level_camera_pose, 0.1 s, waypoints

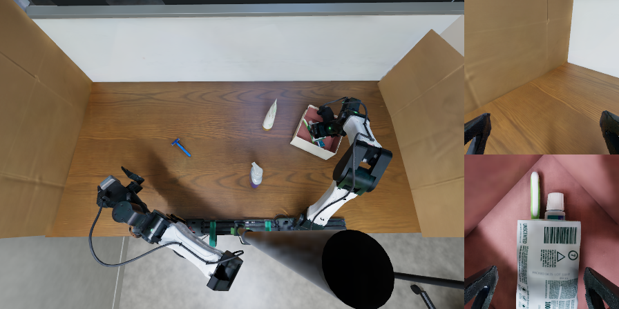R 416 843 414, -14 94 31, 95 4 31, 71. L -409 667 141, -71 9 70, 70 0 71, 92. Camera 903, 0 95 33, 100 0 0
R604711354486594531595504531071 L398667285429509570570500571092

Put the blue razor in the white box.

R599693356488593535595501531072 L398667285429508570571501571092
